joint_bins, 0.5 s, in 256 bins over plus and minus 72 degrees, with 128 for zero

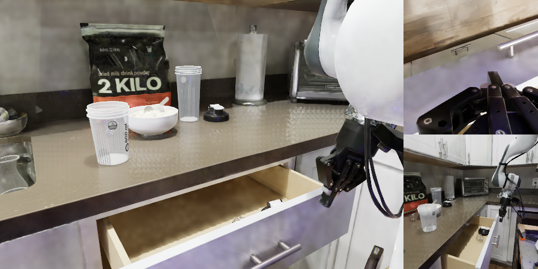R joints -34 0 -10 -161 39 146 -67, 256 -189 -36, 13 35 -93, 19 91 36, 0. Camera -47 286 268, 82 -49 -31, -51 -86 0

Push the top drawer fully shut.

124 145 131 134 179 126 72 0
